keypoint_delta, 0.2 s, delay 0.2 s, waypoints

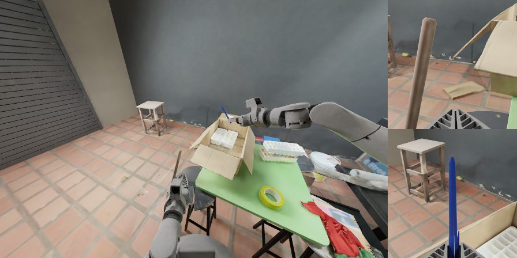R 231 299 625, -37 45 82, 92 1 40, 8. L -59 545 404, 6 31 95, 100 0 -6, 0. Base. Camera 664, 0 51 86, 100 0 0

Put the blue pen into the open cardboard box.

R513585551517526491502530481 L500500500500500500500500500
